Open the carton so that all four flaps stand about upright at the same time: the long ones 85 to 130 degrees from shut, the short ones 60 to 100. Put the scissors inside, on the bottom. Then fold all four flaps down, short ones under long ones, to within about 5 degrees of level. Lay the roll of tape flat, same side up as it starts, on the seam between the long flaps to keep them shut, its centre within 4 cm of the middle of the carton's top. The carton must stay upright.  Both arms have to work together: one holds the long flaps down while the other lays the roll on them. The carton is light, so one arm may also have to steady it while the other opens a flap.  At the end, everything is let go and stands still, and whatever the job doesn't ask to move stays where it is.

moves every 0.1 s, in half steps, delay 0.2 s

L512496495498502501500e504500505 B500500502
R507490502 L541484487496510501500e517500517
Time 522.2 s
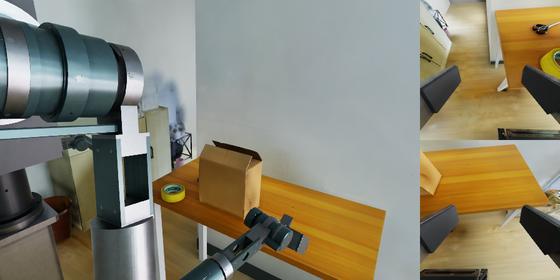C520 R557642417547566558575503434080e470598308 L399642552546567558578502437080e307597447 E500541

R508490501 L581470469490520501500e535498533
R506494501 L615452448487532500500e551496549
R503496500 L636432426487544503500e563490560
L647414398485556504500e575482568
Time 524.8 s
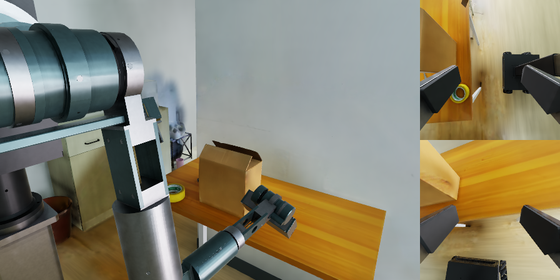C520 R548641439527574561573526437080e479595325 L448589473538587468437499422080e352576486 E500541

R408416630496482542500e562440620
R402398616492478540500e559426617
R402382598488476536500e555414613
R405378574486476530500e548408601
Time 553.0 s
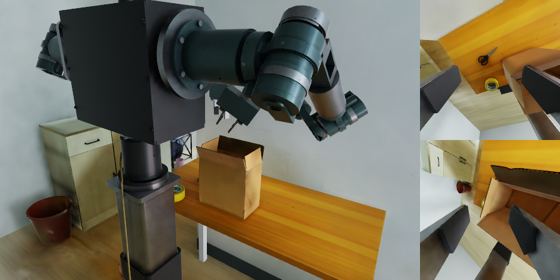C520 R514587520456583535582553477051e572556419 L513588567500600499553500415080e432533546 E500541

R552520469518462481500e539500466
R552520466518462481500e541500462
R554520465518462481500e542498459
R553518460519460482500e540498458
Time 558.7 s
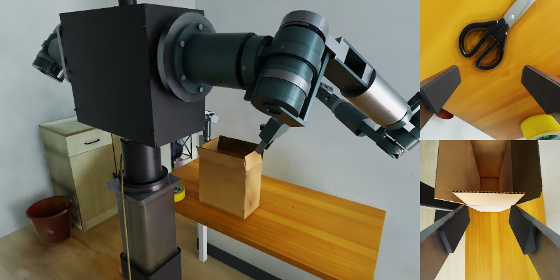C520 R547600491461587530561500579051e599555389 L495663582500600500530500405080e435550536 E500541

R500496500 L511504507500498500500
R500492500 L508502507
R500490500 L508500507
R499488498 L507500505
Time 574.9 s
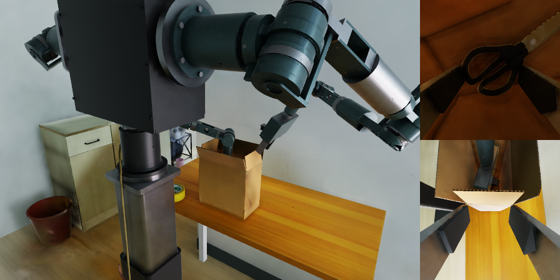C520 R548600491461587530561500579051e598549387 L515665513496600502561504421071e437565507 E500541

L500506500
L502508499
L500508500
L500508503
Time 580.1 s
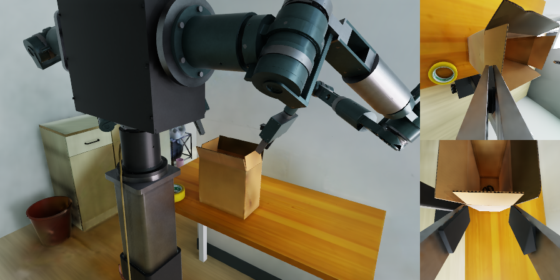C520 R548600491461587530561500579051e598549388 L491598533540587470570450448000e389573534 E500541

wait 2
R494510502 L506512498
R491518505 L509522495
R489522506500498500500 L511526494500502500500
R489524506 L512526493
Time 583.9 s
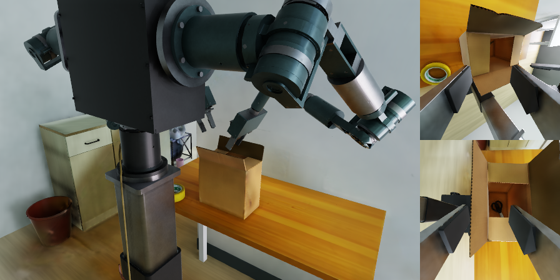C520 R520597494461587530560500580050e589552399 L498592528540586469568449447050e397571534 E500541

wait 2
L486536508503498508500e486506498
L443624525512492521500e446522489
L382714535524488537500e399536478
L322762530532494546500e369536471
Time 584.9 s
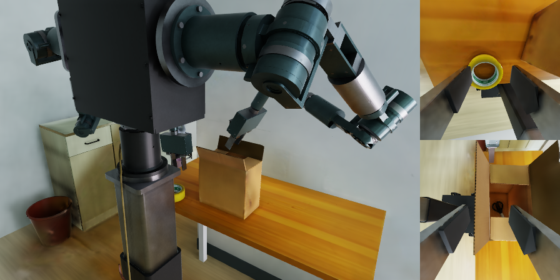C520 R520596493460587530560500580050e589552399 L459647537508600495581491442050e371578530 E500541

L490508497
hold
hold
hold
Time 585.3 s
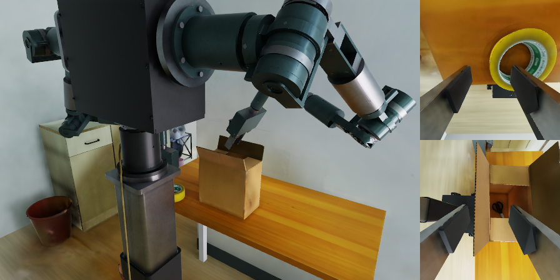C520 R519596494460587530560500580050e589552399 L446657536499600500579501439050e362578527 E500541

R496510495 L503512498
R491522492500500503500 L505524496
R490524490 L505528496497500500500
R494516492 L503518498
R494516492 L500518500
R493522491 L500526500
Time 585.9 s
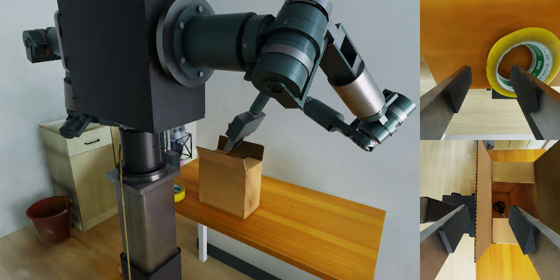C520 R518600492460587530560501580050e589554398 L447661536500600499580500439050e363579526 E500541

R493520491 L500524500
R496522495 L500522500
R499526498 L499526498e505512483
R499520498 L499520498e505510483
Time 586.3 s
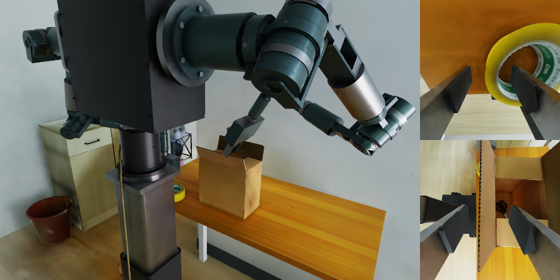C520 R517603491460586530560500580050e588555396 L447665536500600499580499439050e364580525 E500541

R505518506 L500514497
R508520514 L500512500
R512512518 L500508500500500500460
R516504520 L500502500500500500460
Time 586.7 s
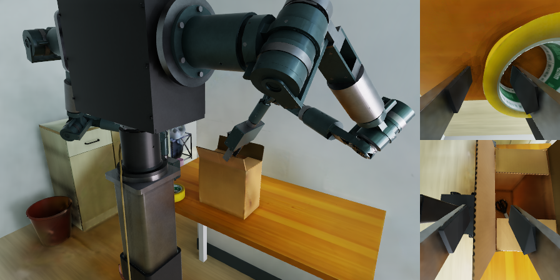C520 R518607491460586530560500580050e588557395 L447669535500600499579499439050e364581523 E500541

R517502522 L500500500500500500472
R516502523 L500502500500500500482
R510500515 L500502500500500500483
R510500515 L500500500500500500483
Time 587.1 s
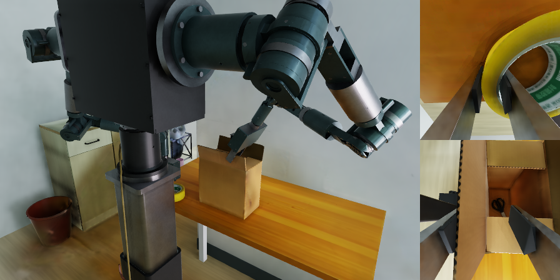C520 R521610495460587529560501580050e587557397 L447670535500600499579500439018e365581523 E500541

R515502519
R517502522
R517502525
R510500515
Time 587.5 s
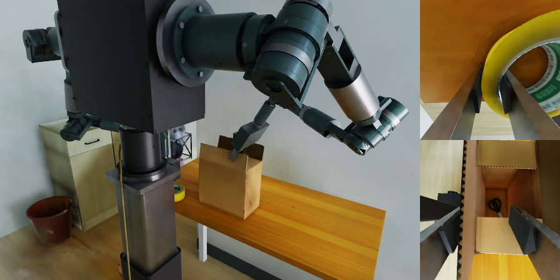C520 R524611499460587529560501580050e586556399 L447670535500600499579500439018e365581523 E500541

R510500515 L500494500
R515502519 L502488499
R516502520 L500486500
R516502523 L500486500
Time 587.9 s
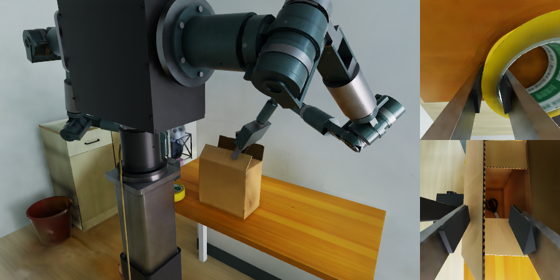C520 R527611503460587529560501580050e585555401 L448670535500600499579499439018e365581523 E500541

R516500523 L500488500
R512500518 L500490500
R511492514 L501494502
R511482514 L501496502
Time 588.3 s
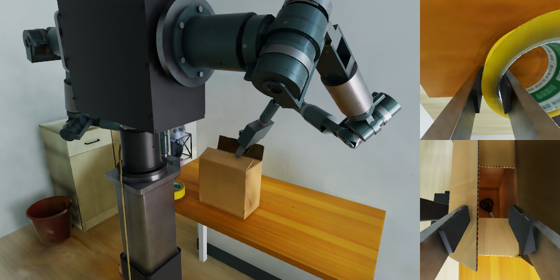C520 R531611507460587530560501580050e584554404 L448667535500600499579499439018e364581523 E500541

R512478516
R512480516 L500496500
R510484513
R509482511 L500498500
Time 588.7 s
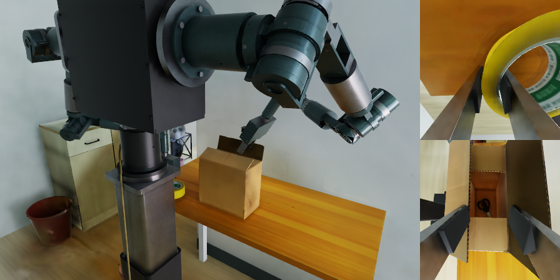C520 R533608510460587530560501580050e584552407 L448666535500600499579499439018e364581523 E500541

R512480511 L500498500
R512480516 L501496502
R512480516
R509484511 L500498500
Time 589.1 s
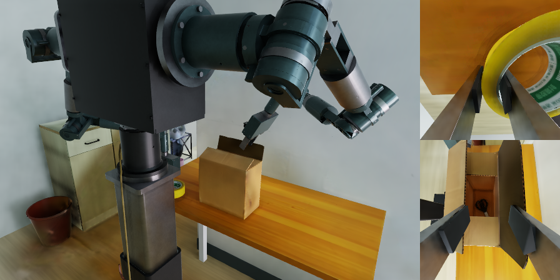C520 R536604513460587529560501580050e584550409 L448665535500600499579499439018e364581524 E500541

R511494514
R516500520
R519500521
R514500517
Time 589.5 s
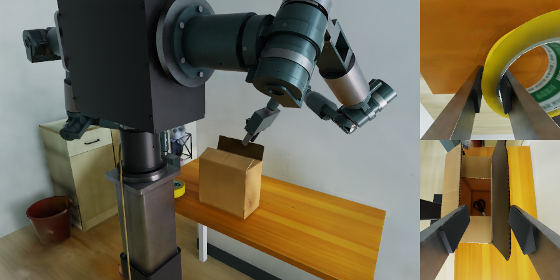C520 R538602516460587530560501580050e583547411 L448665535500600499579499439018e364580524 E500541

R510508513
R507512509
R504520505
R501526502
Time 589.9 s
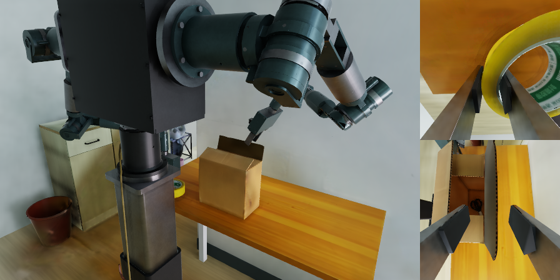C520 R541603519460587529560501580050e582546414 L448665535500600499579499439018e364580524 E500541

R500518500
R495516494
R492518486
R488512479
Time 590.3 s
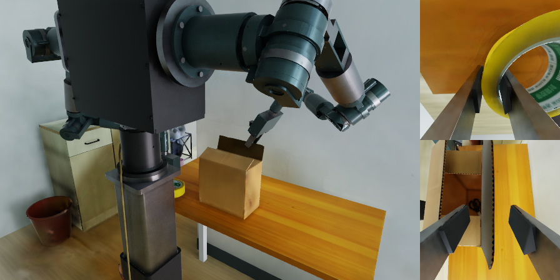C520 R541606520460587530560501580050e581547413 L448665535500600499579499439018e364580524 E500541

R489504476
R489500476
R487500474
R487498474
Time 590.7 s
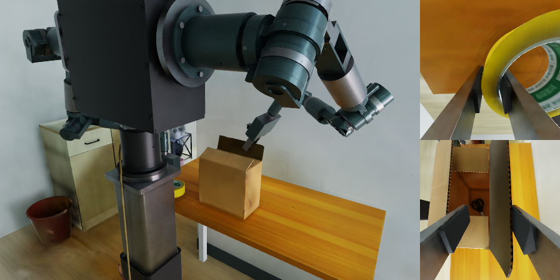C520 R539607516459586530560501580050e582550410 L448664535500600499579499439018e364580524 E500541

R493500485
R494500487
R488500479
R486500476
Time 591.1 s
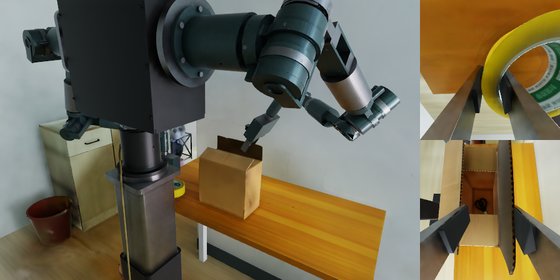C520 R536607512459586530560500580050e584551407 L448664535500600499579499439018e364580524 E500541

R489500476
R491500479
R493500485
R497506487
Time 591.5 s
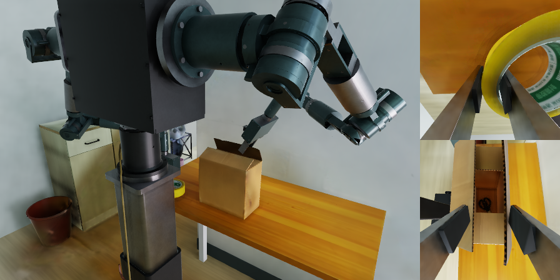C520 R534607508459586530560500580050e586552404 L448664535500600499579499439018e364580524 E500541

R499510486
R499510486
R499508493
R502508496
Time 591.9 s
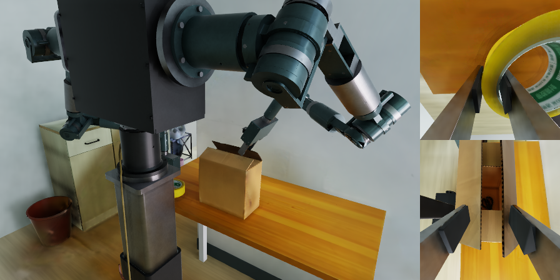C520 R533608504459586530560501580050e587553401 L448664535500600499579499439018e364580524 E500541

R505510496
R505512496
R503510498
R503510498
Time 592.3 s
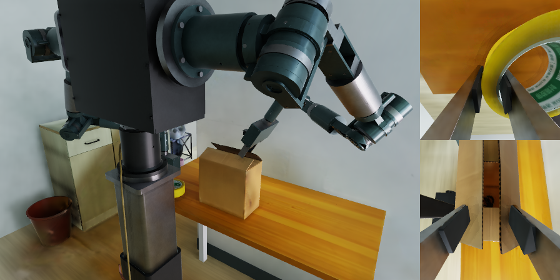C520 R533609503459586530560501580050e587554400 L448664535500600499579499439018e364580524 E500541

R503510498
R505508496
R505508496
R503510498
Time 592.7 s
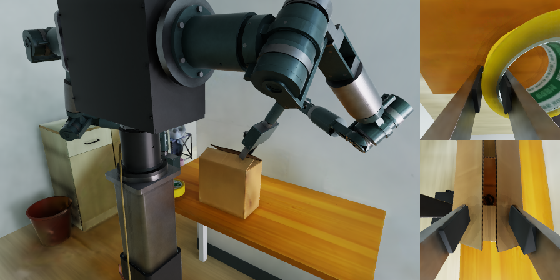C520 R534611502459586530560501580050e587555399 L448664535500600499579499439018e364580524 E500541

R503508498
R503508498
R503508498
R502508496
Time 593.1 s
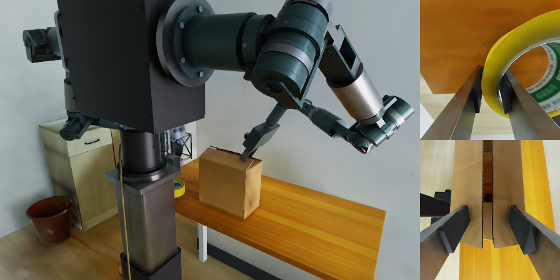C520 R535613502459586530560500580050e587555398 L448664535500600499579499439018e364580524 E500541

R503508498
R502508499
R502504499
hold
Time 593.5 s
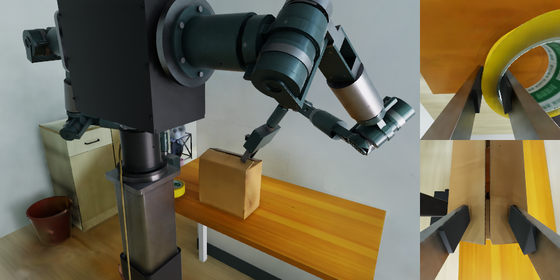C520 R535614501459586530560500580050e587556397 L448664535500600499579499439018e364580524 E500541

hold
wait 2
R500504500
R498508501
R500510500
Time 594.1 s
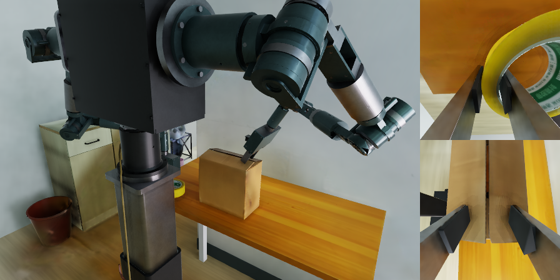C520 R536615501459586530560500580050e587556397 L448664535500600499579499439018e364580524 E500541

R499510498
R500510500
R500510500
R500510500
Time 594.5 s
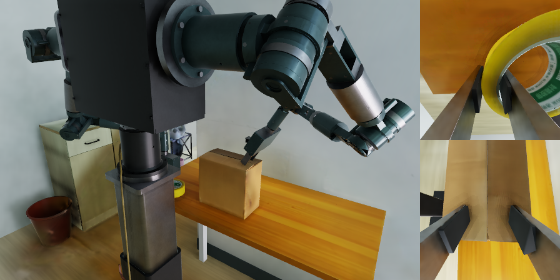C520 R536616501460586530560501580050e587556397 L448664535500600499579499439018e364580524 E500541

R500500500
R500500500
hold
R500500500
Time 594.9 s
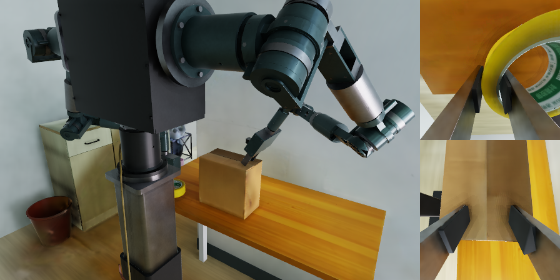C520 R536617501460586530560500580050e587557396 L448664535500600499579499439018e364580524 E500541

R502498499
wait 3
L500484500
L500470500
L506446498
L509428493
L517418486
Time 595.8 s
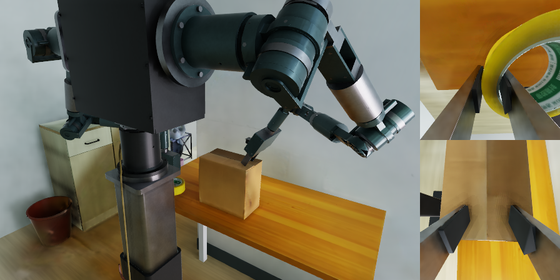C520 R536617501459586530560500580050e587557396 L448660535500600499579500439018e364580525 E500541

L523412481
L522412483
L523412481
L527410479
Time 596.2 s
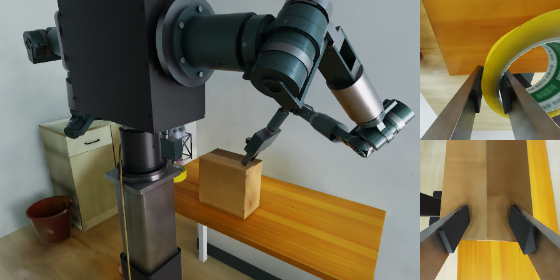C520 R536617501459586530560500580050e587557396 L451641532499600499579500439018e367579528 E500541

L527410479
L523410481
L526410482
L526410482e569500496
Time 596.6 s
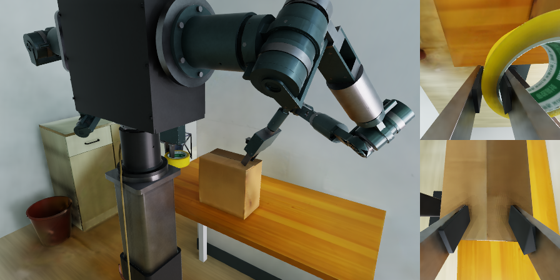C520 R536617501459586530560500580050e587557396 L455622528499600499579500439018e376578530 E500541

L528410480e562482488
L517450486
R499496498 L505484496
hold
